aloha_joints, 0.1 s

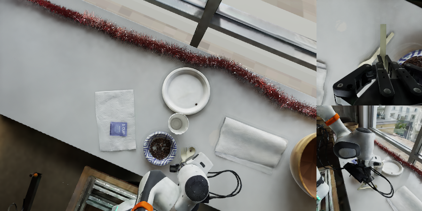R joints -12 -18 -12 -169 -8 154 -36, 306 -126 74, 2 -1 -100, -35 94 -2, 10. Camera 424 49 1065, 8 2 -100, 37 -93 1
[-0.210, -0.306, -0.213, -2.952, -0.141, 2.685, -0.634, 0.11]

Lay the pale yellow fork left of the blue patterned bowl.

[-0.155, -0.330, -0.126, -2.958, -0.072, 2.642, -0.462, 0.00]
